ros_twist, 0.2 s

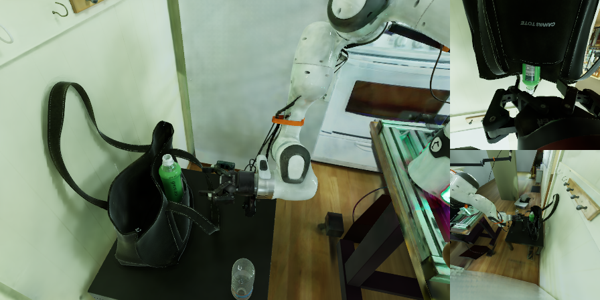R 628 72 258, 98 17 4, -17 99 0, 89. Camera 450 540 869, 15 -70 -70, -98 -21 0

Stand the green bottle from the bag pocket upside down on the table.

twist: {linear: {x: 0.007, y: 0.001, z: 0.000}, angular: {x: 0.00, y: 0.00, z: 0.00}}
gripper: {position: 0.089}
